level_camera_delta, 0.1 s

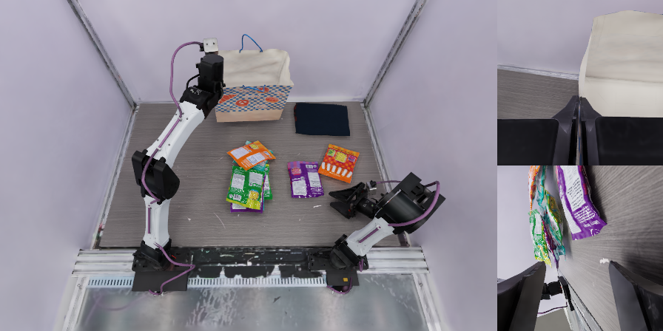R 309 923 381, -65 34 68, 26 94 -22, 65. L -146 634 738, -17 25 95, 98 4 17, 2. Camera 972, -2 87 50, 100 2 0

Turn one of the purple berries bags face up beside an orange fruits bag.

R503501502502500497501 L495540514492500498498
